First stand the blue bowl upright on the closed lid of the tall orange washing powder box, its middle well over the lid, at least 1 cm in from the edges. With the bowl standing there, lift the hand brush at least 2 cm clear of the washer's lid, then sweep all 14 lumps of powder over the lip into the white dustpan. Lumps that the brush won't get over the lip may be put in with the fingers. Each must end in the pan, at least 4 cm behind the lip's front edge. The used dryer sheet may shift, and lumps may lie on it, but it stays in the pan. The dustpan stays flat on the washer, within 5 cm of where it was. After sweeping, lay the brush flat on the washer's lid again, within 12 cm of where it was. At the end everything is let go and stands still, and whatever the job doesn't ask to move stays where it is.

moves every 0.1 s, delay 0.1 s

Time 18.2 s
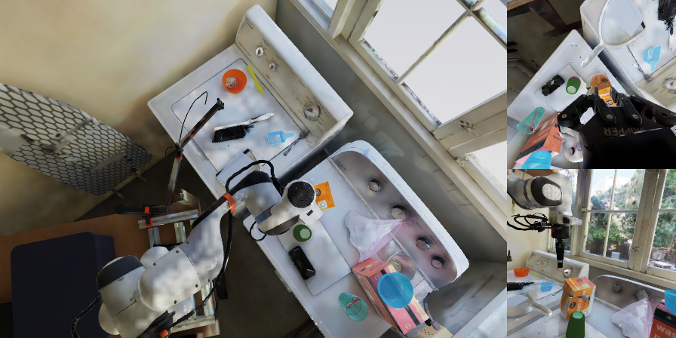C579 R534770277509600504506495600031e432680207

R443520568497470503490
R449524569497473504493
R456525569498476504500
R464526571498478504500
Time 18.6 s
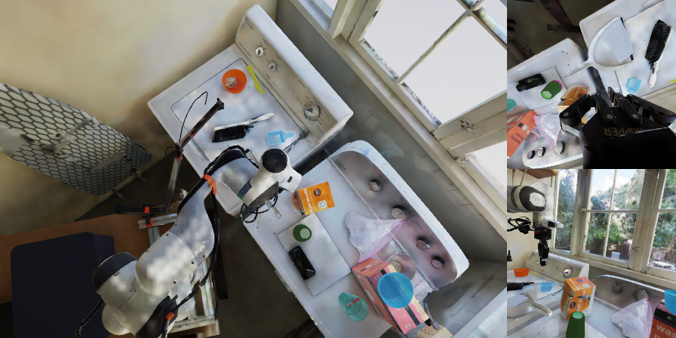C579 R514776300505600502472499596021e434681212

R470527572498480503500
R473528573498482503500
R475529575498483503500
R477528571498485503500
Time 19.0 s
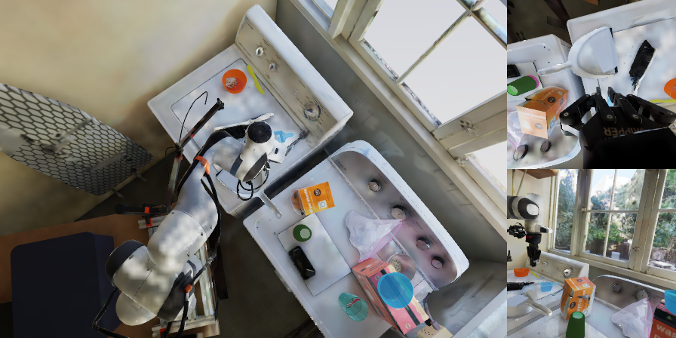C579 R505783319503600502456500590021e440683221

R479526568498486503500
R485520553499490502500
R490515539499493502500
R496507521499497501500
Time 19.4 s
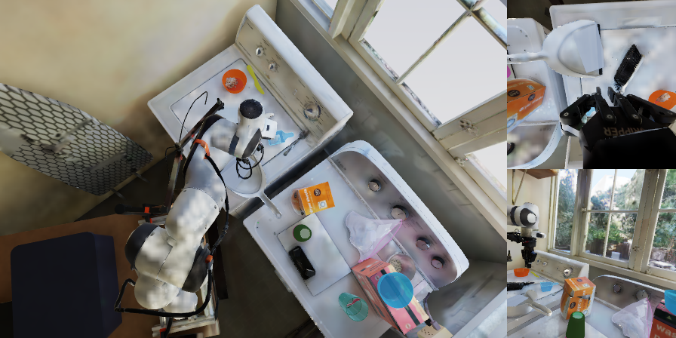C579 R497791337501600501443499582021e449689232

R499502510
R500498502
R498497499
R497497498
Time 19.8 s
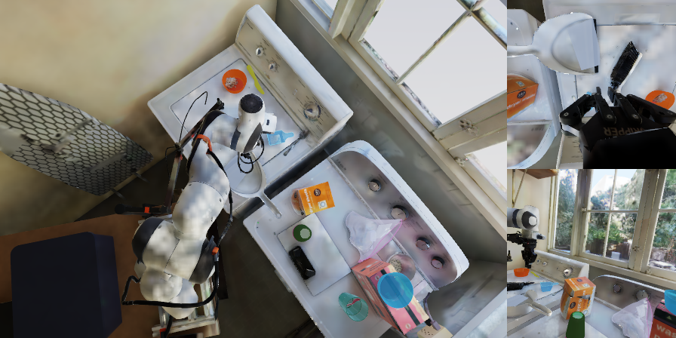C579 R497792342500600502441499581021e451691235

R497498497
R497499497
R497499497
R498499498
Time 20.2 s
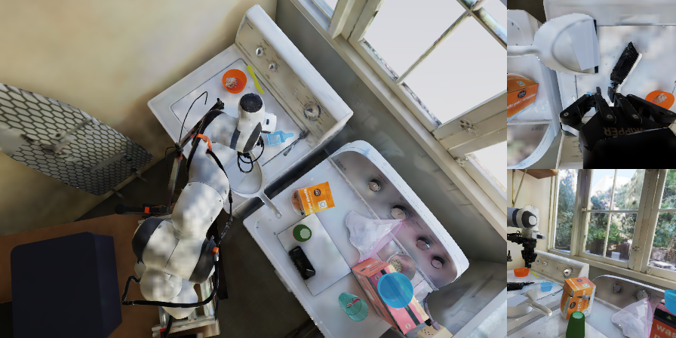C579 R497792342500600501441499581021e451691236

R499499498
hold
hold
hold
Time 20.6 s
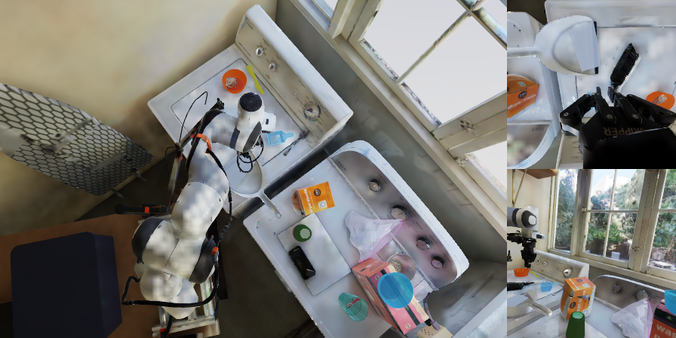C579 R497792341500600500441500581021e451691236

R502502503500501499530
R504504507500502499530
R510511520501506498527
R515518531502509497518
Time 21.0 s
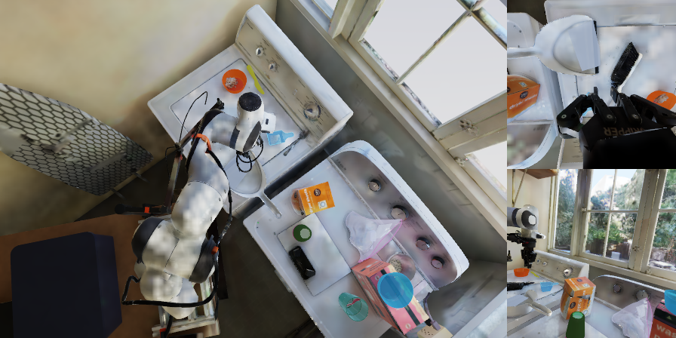C579 R497792342501600500443501582042e452692237

R523529548503512495508
R528537561505515494500
R532544570506516493500
R533549573506516494500
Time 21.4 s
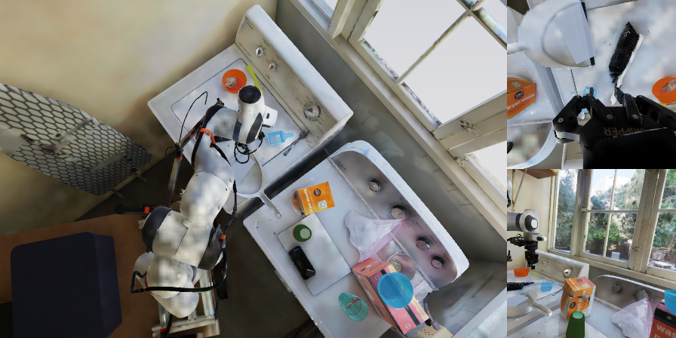C579 R503799354508600501455503589050e456700246

R531550568505513495500
R528550562504510496500
R525547554504506497500
R522545547503504498500
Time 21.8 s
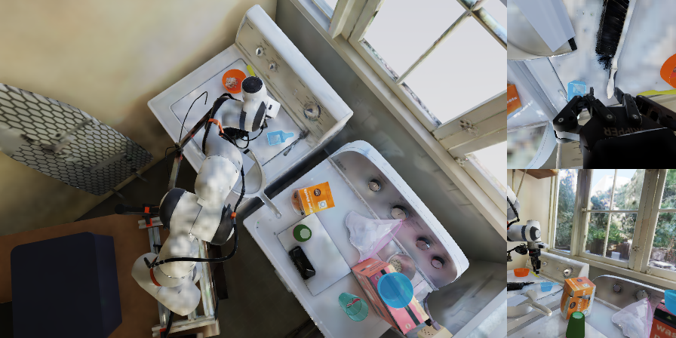C579 R509813370512599502466502594050e461714259

R518535536503502499500
R514527528
R510516518
R507507512
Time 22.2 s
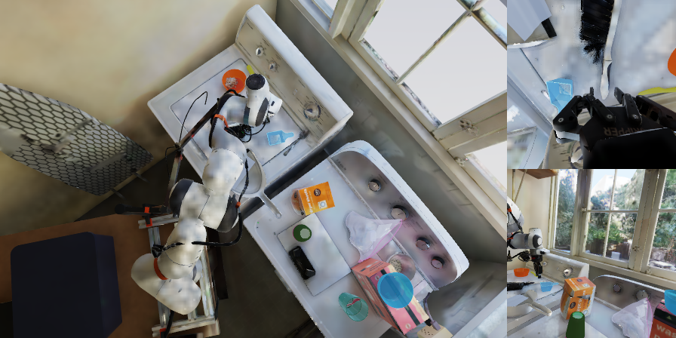C579 R513822378513599503468501595050e463725266

R505503507
R504501504
R503502503
R503503502
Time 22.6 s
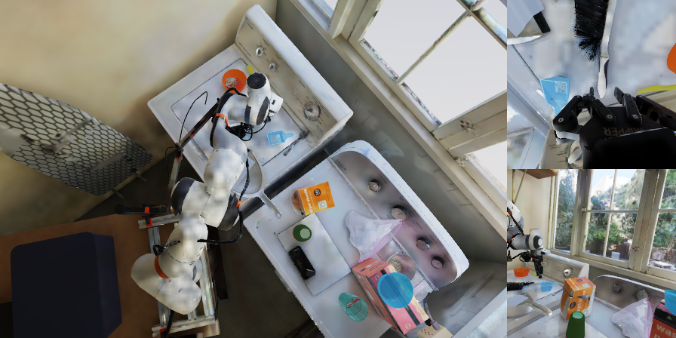C579 R513822379513599504468500595050e463727267

R502504501
R501504501
R500502501
hold
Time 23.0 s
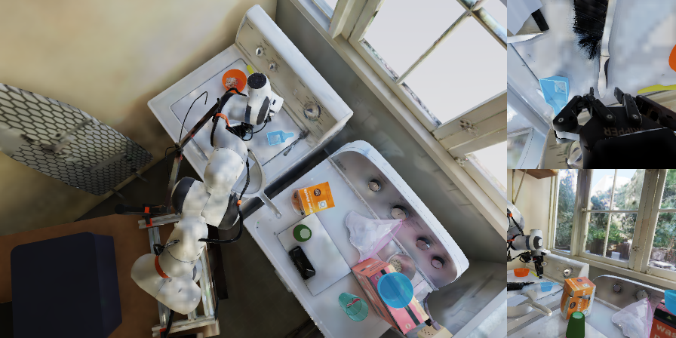C579 R514823380514599504468501595050e463728268

hold
hold
hold
hold
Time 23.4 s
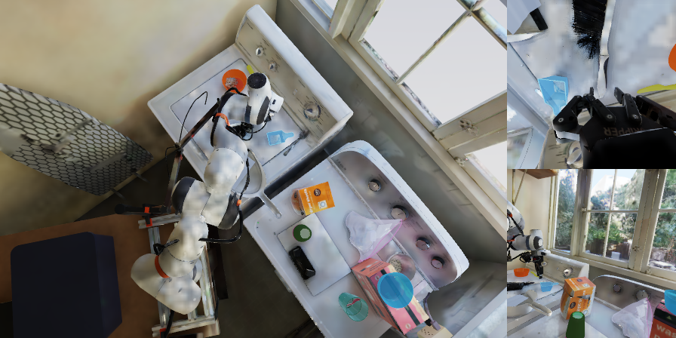C579 R514823380514599504468500595050e463729268

hold
R501509501
R502517502
R503524504
R504528506
R504526507
R504521507
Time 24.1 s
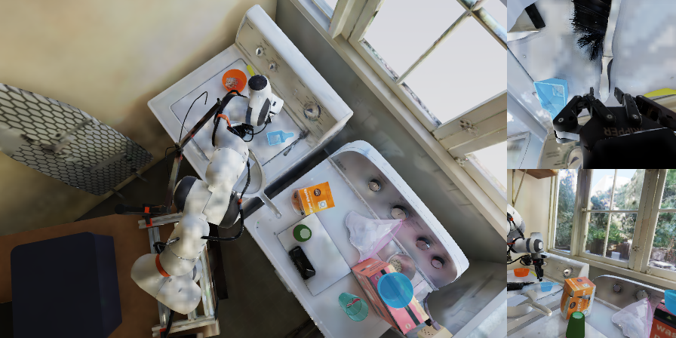C579 R514830379513599502468502595050e464732269

R503513507
R503506507
R503501507503499499460
R503500507503499499460
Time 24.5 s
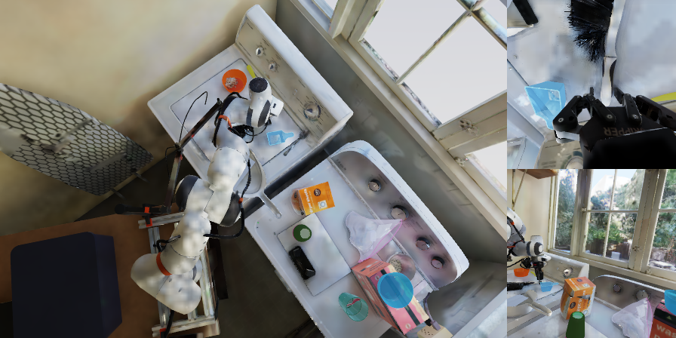C579 R515833379513599502468502595047e464735270

R502500507503499499460
R502501506503500499463
R501502504502500500473
R501502503501500500475
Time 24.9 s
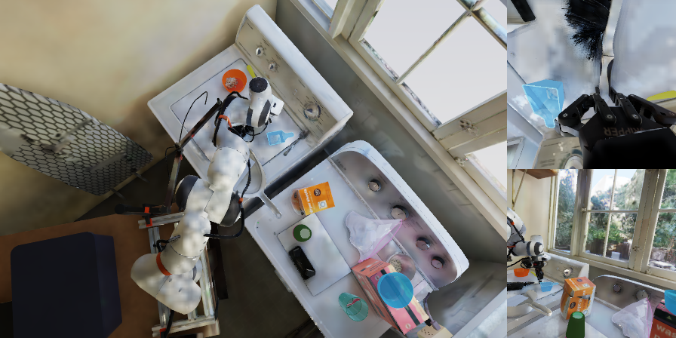C579 R515833380513599503468501595026e464735270

R501502502501500500475
R501502501501500500475
hold
hold
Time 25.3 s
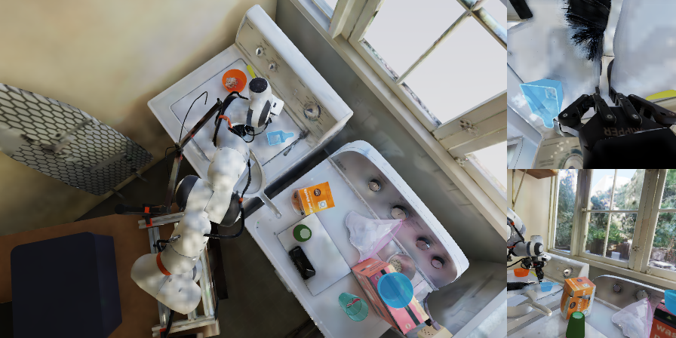C579 R515833381513599504467500595026e464735270

R499502499
R499502499
R499495499
R499488499
R498471498
R497454497501500501490
R492441495507500503490
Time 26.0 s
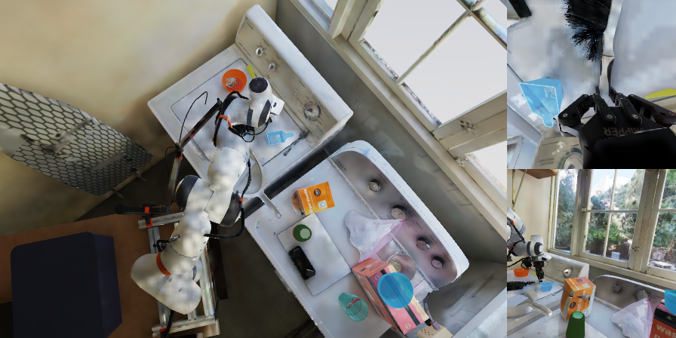C579 R516831382514599506468499595026e464733269

R486434492511500505490
R483443486512500506490
R481454480510499506490
R482470478505499505490
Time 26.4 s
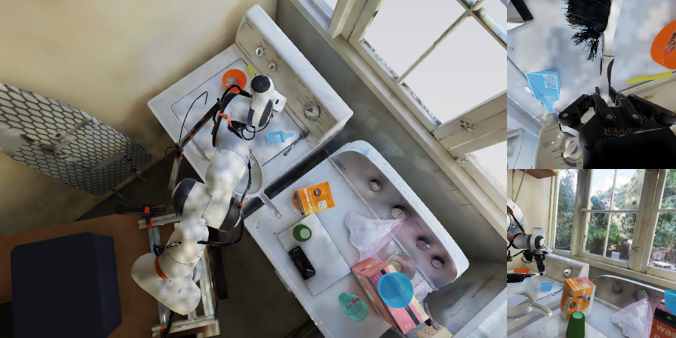C579 R516815385511598519469485594026e464725265

R483482480502499504490
R484489483500499503490
R485491487
R487490489
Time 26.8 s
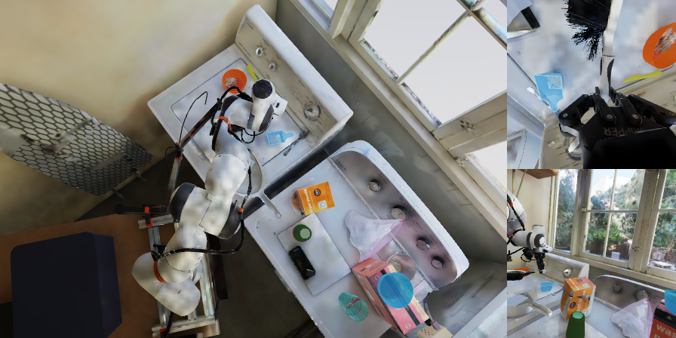C579 R514813382509597521469483594026e465719261

R489489490
R491489490
R494492491
R496497493
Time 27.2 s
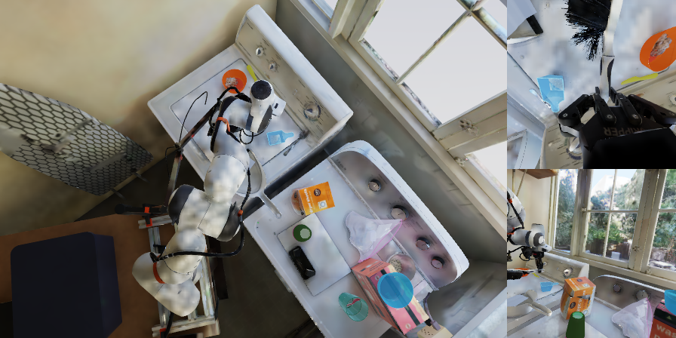C579 R512811381508597522469482593026e464717260

R498501496
R499503499
R500503501
R501502502
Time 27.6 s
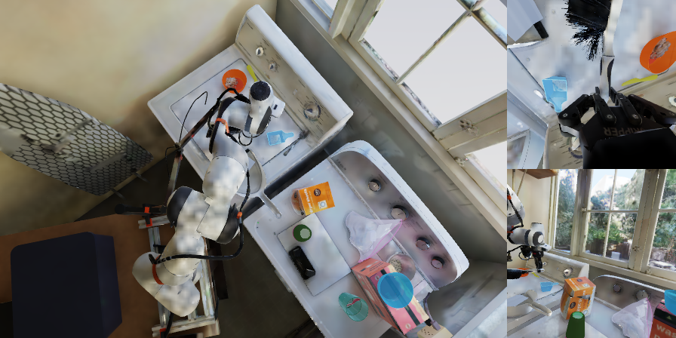C579 R511810379507598521469482593026e464715258

R501501502
R501501502
R501501502
R501501502
R501501502
R501501502
R501501502
R501501502
R501501502
R501501503
R501500503
R501500502
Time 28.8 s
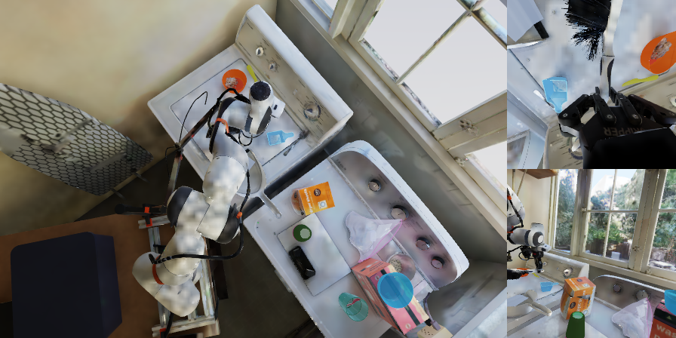C579 R511811379507598521469482593026e464715258

hold
hold
hold
hold
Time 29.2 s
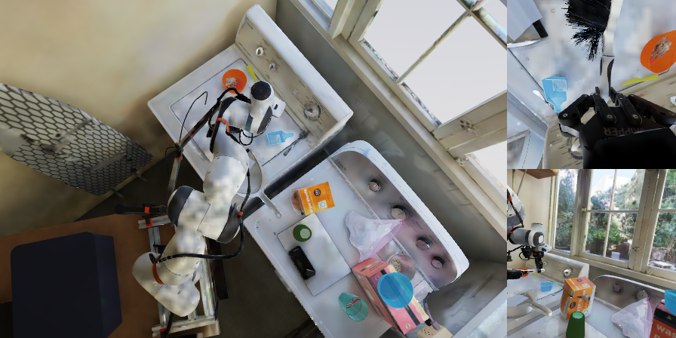C579 R511811380507598521469482593026e465715258

R496497502505496501490
R492495503511493503490
R488491503518489505490
R487490499523487507490
R485487493525485507490
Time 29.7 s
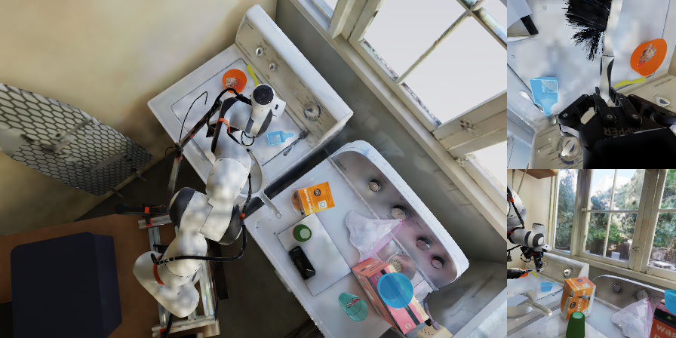C579 R509810384500595532463471588026e467715256

R483485489525485506490
R480484488525485505490
R477485489525486505490
R474488493525486506490
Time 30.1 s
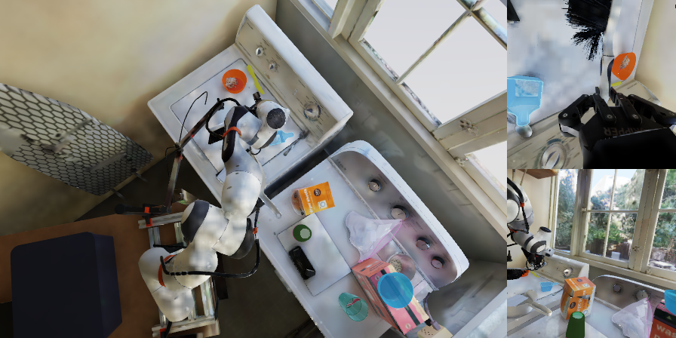C579 R505805385484582554454445570026e476714247

R474492497525486507490
R471495502526486508490
R469496506526486510490
R462499512526487512490
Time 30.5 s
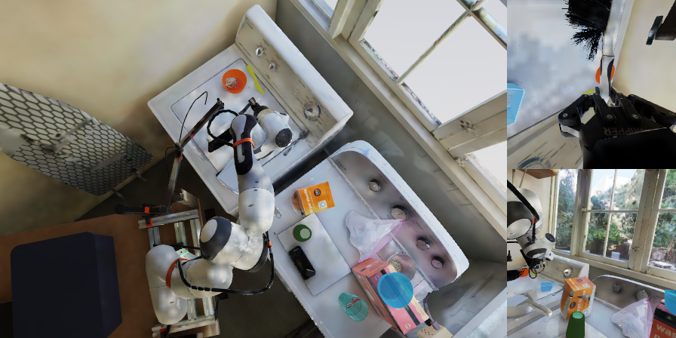C579 R496802384466565567450427546026e488720236

R456501516525487514490
R444505522523486516490
R435507527521485518490
R430508533520484519490
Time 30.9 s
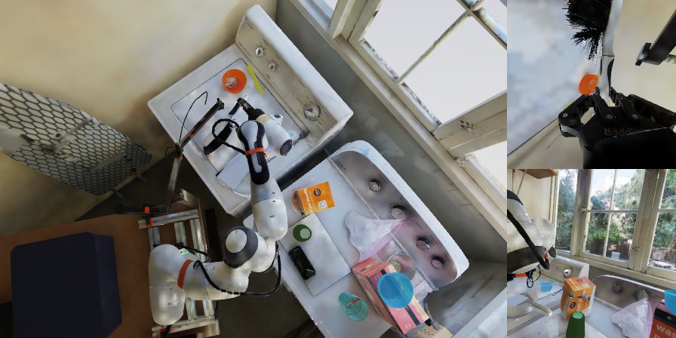C579 R480803388444540572458411516026e499741233

R430509538519485519490
R434510548514490514490
R439511555509494510490
R446508557505497504490
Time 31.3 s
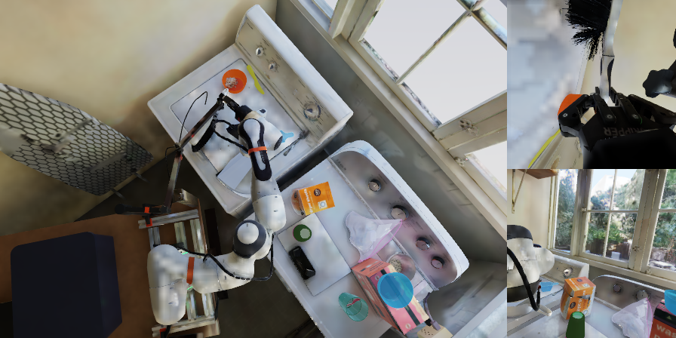C579 R461807396430520568471404498026e499759240

R452503556503499501490e463509556
R464499546e467498546
R475497537502501498490
R489499523500501496490
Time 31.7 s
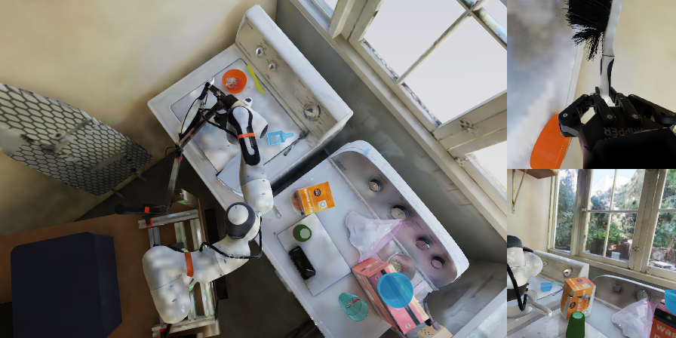C579 R444808412427513567475403492026e490766255

R498501512499501497490
R502503505499501497490
R501503501
R498503500
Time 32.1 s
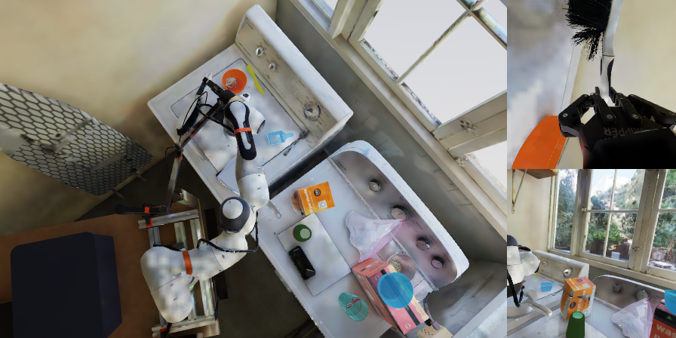C579 R445808415428513568474404491026e487766258

R496503500
R496502500
R496502500
R498500500
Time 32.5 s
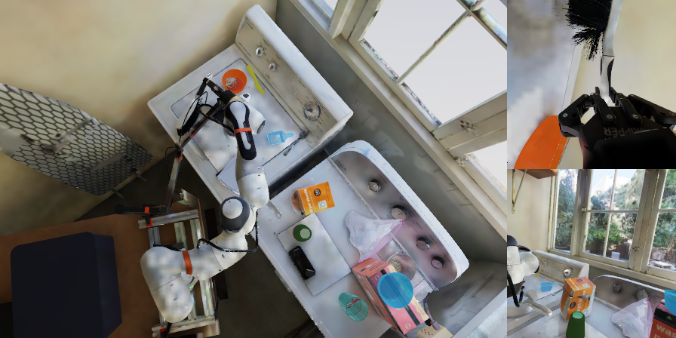C579 R444809415428514568474404492026e486766258

hold
hold
hold
hold
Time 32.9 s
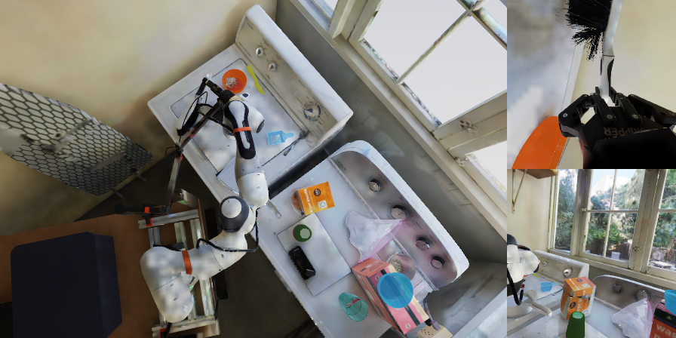C579 R444808415428515568472404492026e486765259

hold
R499502499
R498502499
R498501499
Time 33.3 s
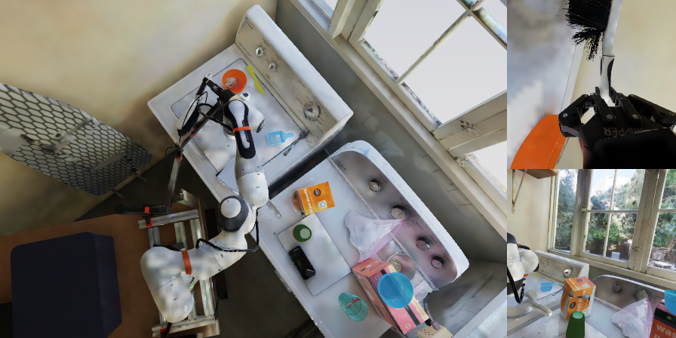C579 R444809415428516568471404492026e486764259

hold
hold
hold
hold
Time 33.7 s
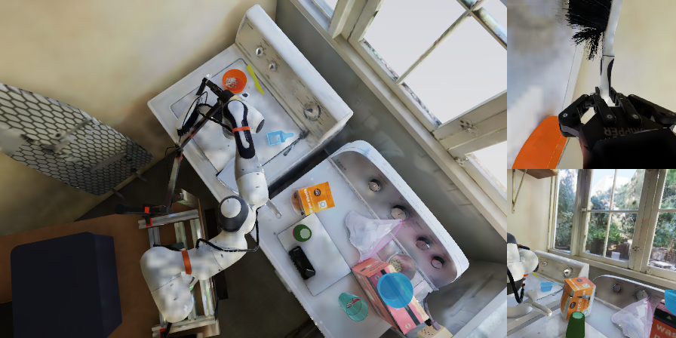C579 R444809415428516568472404493026e486765259

hold
hold
hold
R499506500498501497490
R498513501496502494490
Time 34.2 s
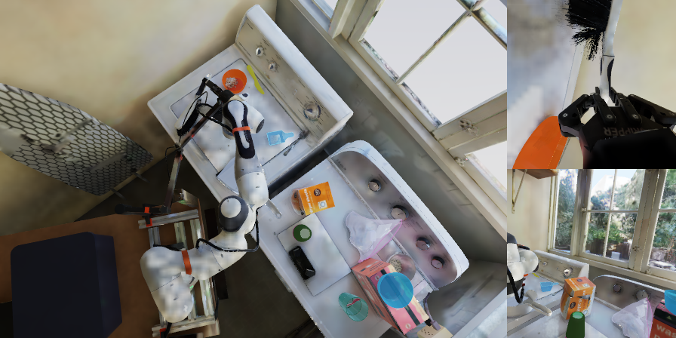C579 R444809415429516568472404493026e486764259

R501515492494498491490
R505516483493493489490
R515512473492489487490
R521509465491485486490
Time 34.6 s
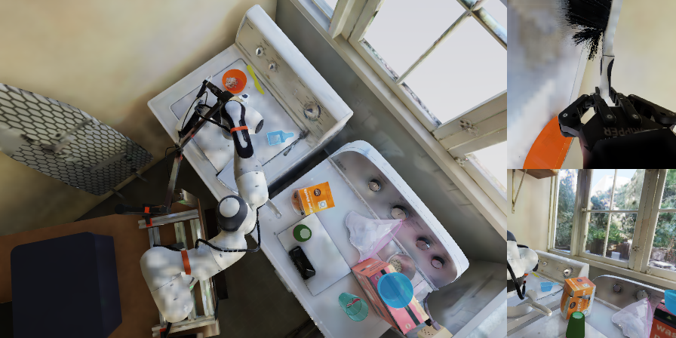C579 R445813413429524566466406497026e487760258

R529508461490486484490e503457491
R534509461488488481490
R535509462488492479490
R533508463488495479490
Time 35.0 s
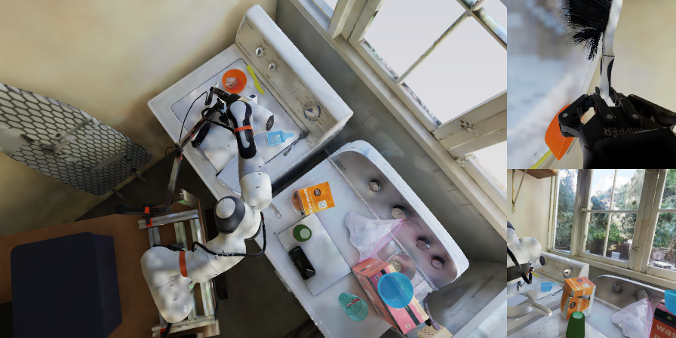C579 R454814405428538558455411501026e488752256

R530507463490497482490
R530508461492498485490
R531509461494499489490
R532509462496500493490
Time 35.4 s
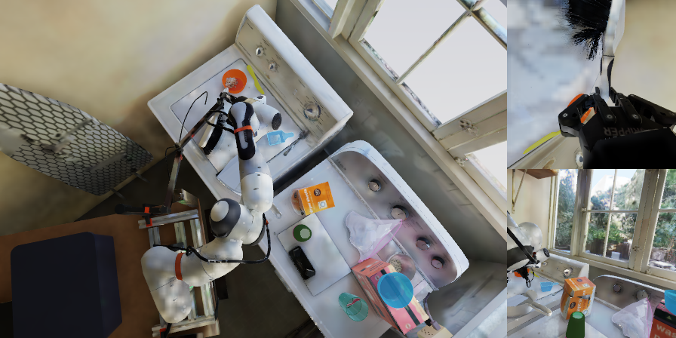C579 R466814398435553555442419509026e488740252

R531509464498502495490
R530508466499503496490
R528506468500504497490
R526503470500504497490
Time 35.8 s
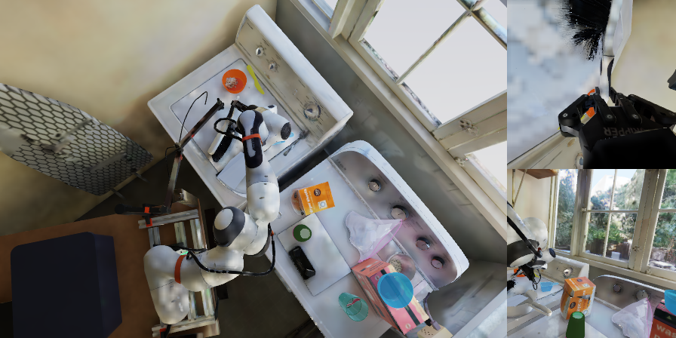C579 R479816388440557557440422515026e492736245

R524500471501505498490
R522497471502506498490
R520496470502507498490
R518495469503507498490
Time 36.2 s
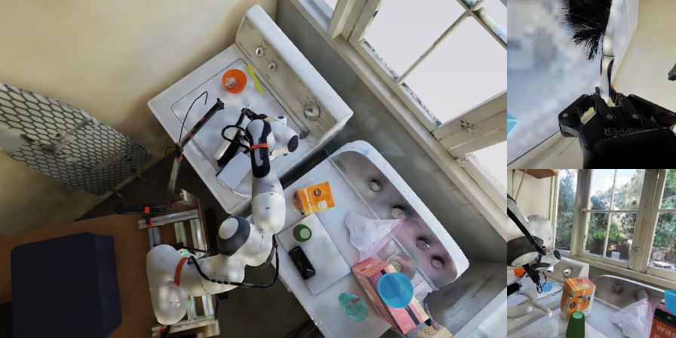C579 R491818380446558561442422523026e495733237

R516494468503507497490
R515493468503507497490
R515493468503508497490
R515492469503508497490
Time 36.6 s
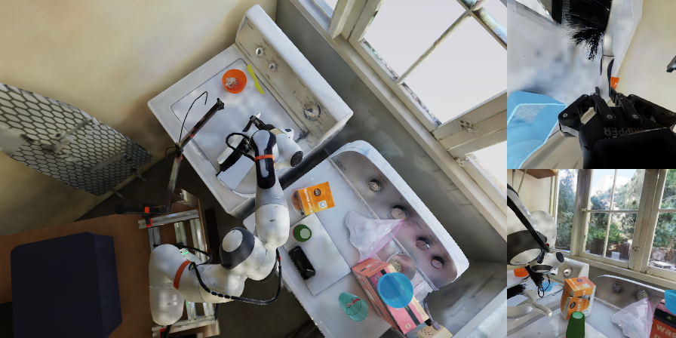C579 R502818370456558569446422531026e498729226

R515492469503507496490
R515492470502507496490
R515492471502504495490
R514493472501502494490
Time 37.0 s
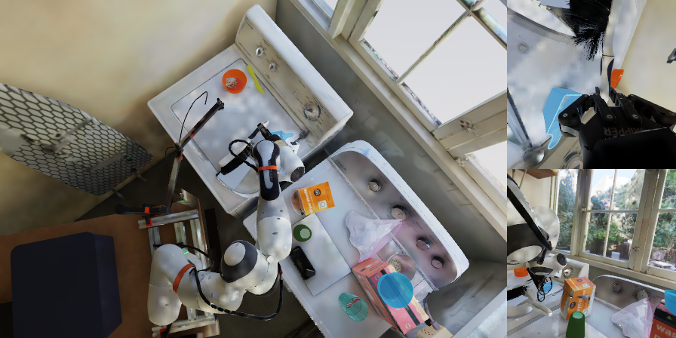C579 R510817361465558574451422538026e499726217

R513493473500499493490
R512493474499497493490
R509493478499496492490
R507493481498495493490
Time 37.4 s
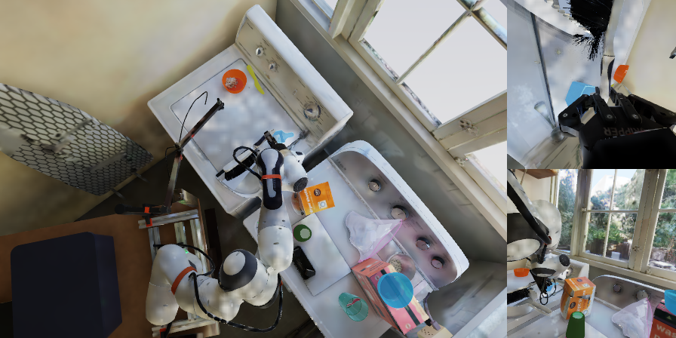C579 R517817353470560574450424541026e498723212

R500494489499494494490
R495494496499494495490
R491494500500493496490
R490495502501493496490
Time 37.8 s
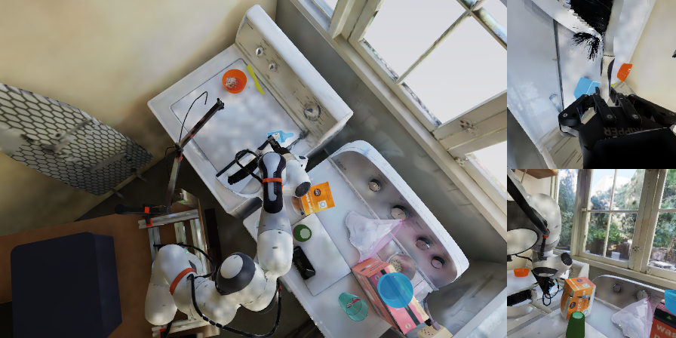C579 R520817349472562573449426544026e497720210

R489488504501493497490
R489481505501493497490
R488471512499495497490
R487462518498496496490
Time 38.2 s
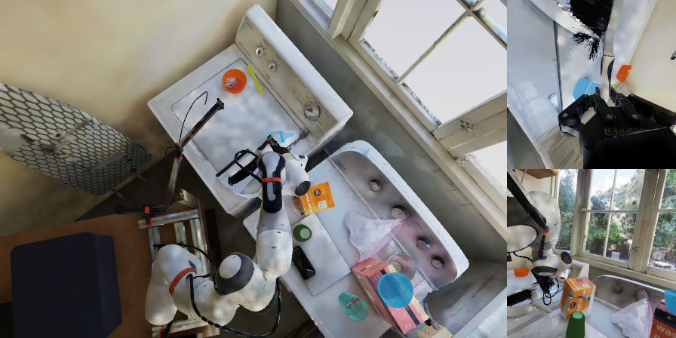C579 R519816349472563573447427543026e496719211

R484464536491500494490
R481469552485503493490
R481474565480506491490
R482476571478507489490
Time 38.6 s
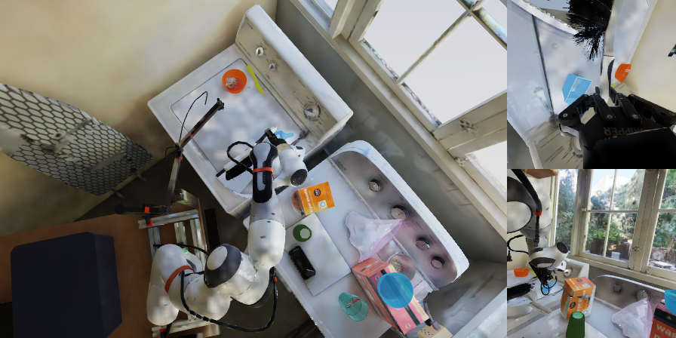C579 R516809358478572566445435552026e487711222

R486478560482505490490
R491482545487504493490
R497493524492502497490
R502505509494500500490
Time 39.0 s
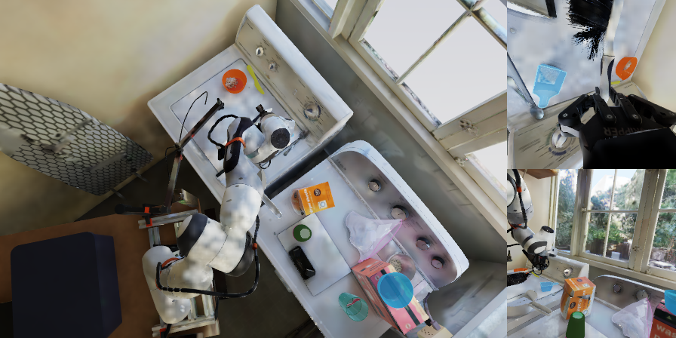C579 R511801374490582557443449564026e474705238

R502511503495498501490
R498512502496497502490
R493511506497497502490
R490510508498497502490
